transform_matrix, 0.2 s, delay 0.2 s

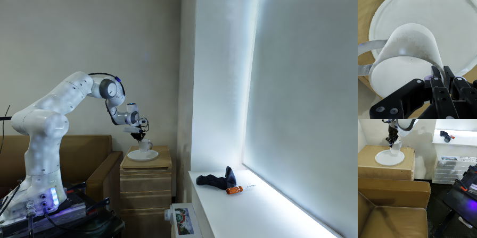R 739 297 479, 32 13 -94, -33 94 2, 7. Camera -209 -852 852, 78 61 -12, 61 -79 0
matrix: -0.888 -0.335 0.316 0.739 -0.308 0.942 0.132 0.297 -0.342 0.019 -0.939 0.479; gripper: 0.007

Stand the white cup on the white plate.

matrix: -0.896 -0.305 0.323 0.767 -0.287 0.952 0.104 0.344 -0.340 0.000 -0.941 0.460; gripper: 0.000
